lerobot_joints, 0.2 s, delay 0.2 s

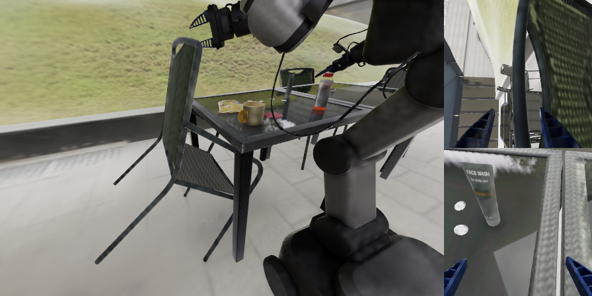R joints 7 -28 -10 -111 131 -47 67, 433 -307 145, 78 23 -58, 26 -96 -3, 102. L joints -3 42 -16 -131 -41 92 100, 398 456 323, 65 74 -19, 0 -25 -97, 46. Camera -294 635 249, 81 -32 -49, -38 -92 -2
{"right_j1.pos": 6.9, "right_j2.pos": -27.7, "right_j3.pos": -9.5, "right_j4.pos": -110.9, "right_j5.pos": 131.1, "right_j6.pos": -46.9, "right_j7.pos": 67.3, "right_grip.pos": 100, "left_j1.pos": -3.0, "left_j2.pos": 42.0, "left_j3.pos": -15.9, "left_j4.pos": -131.0, "left_j5.pos": -40.8, "left_j6.pos": 92.2, "left_j7.pos": 99.6, "left_grip.pos": 45}

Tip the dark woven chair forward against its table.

{"done": true}
